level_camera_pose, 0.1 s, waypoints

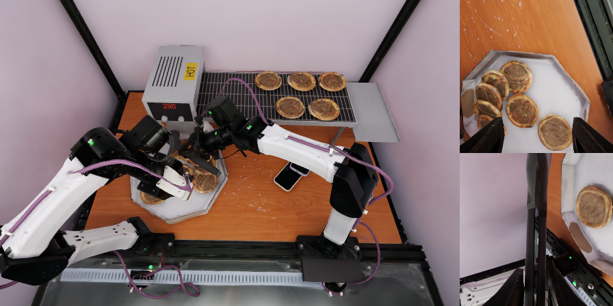R -144 596 365, -87 48 -8, 48 87 8, 16. L -154 585 262, 35 93 11, -39 25 -89, 50. Camera 851, -1 85 52, 100 2 0
R464649341413548492548587508016 L462646315535593511461525411050

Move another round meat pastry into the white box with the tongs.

R456662340411543483545589488011 L464639320545589510458531415050
